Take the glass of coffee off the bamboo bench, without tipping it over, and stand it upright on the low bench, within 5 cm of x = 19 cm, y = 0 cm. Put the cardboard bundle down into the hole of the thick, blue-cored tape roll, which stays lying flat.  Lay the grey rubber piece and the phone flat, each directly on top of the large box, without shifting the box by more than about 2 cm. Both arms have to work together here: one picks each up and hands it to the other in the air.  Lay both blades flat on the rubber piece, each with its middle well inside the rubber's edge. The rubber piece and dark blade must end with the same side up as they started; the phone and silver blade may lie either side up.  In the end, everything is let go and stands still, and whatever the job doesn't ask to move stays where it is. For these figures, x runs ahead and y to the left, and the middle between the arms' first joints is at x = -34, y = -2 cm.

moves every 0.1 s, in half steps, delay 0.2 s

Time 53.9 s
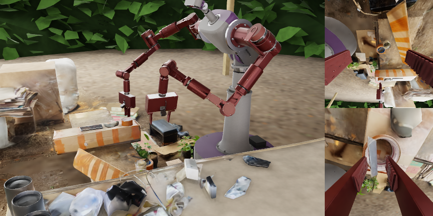C520 R432717796499600500439500579029e480595858 L493666645491597523406500465091e579637618

R500514500
R500504500
hold
hold
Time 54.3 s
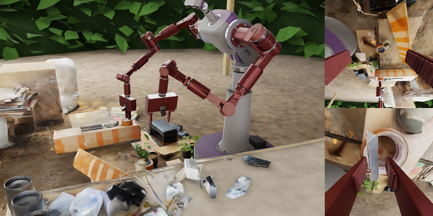C520 R433722796500600500438499579029e480597856 L493666645491597523406500465091e579637618

R505508498
R510516497498502499500
R509516499
R504514501
R500506500
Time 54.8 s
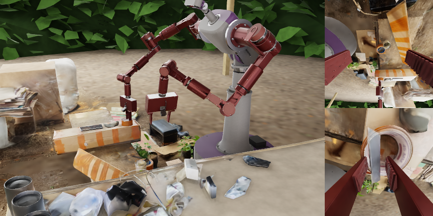C520 R434724796500600500438500579029e481598856 L493666645491597523406500465091e579637618

hold
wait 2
R500500500500500500495
R500500500500500500495
R502500501500500500492
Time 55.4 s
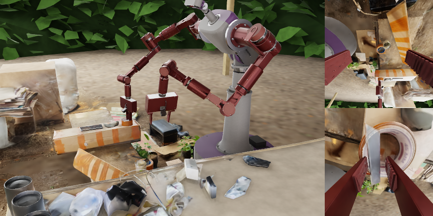C520 R434725796500600500439500579028e481599856 L493666645491597523406500465091e579637618

R500500500500500500492
R500500500500500500492
R500500500500500500492
R500500500500500500492
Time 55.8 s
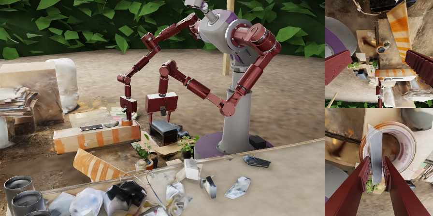C520 R434725796500600500439500579019e481599856 L493666645491597523406500465091e579637618

R500500500500500500495
R500500500500500500495
R500500500500500500506
hold
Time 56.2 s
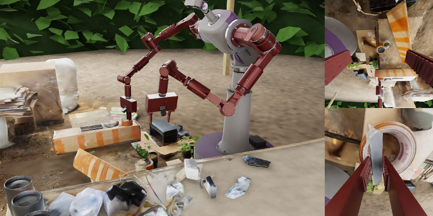C520 R434725796500600500439500579017e481599856 L493666645491597523406500465091e579637618

hold
hold
R496484500
R492466499500504500500
R480468503499516502500
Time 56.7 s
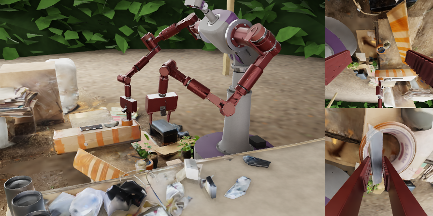C520 R434725796500600500439500579017e481598856 L493666645491597523406500465091e579637618

R466474505499526504500
R451488512497542503500
R435498514497554503500
R428504516499562504500
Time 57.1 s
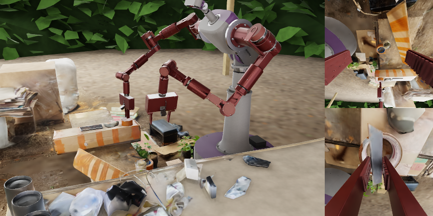C520 R429719797499600499452500588017e480597857 L493666645491597523406500465091e579637618

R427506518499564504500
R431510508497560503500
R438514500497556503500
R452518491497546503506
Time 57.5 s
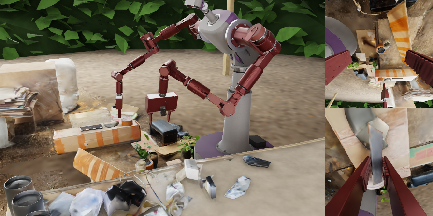C520 R414721801496600499497501600016e479599851 L493666645491597523406500465091e579637618

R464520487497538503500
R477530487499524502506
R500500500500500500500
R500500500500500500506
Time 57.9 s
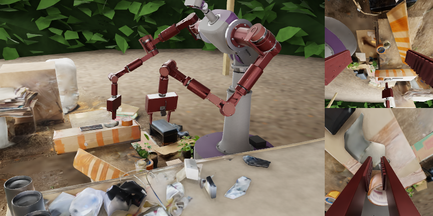C520 R404725800493600499529503596012e477602841 L493666645491597523406500465091e579637618

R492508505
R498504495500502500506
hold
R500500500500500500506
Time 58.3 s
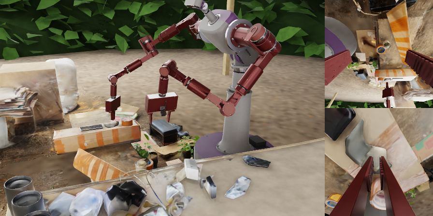C520 R403725800492600500530502595008e477603839 L493666645491597523406500465091e579637618

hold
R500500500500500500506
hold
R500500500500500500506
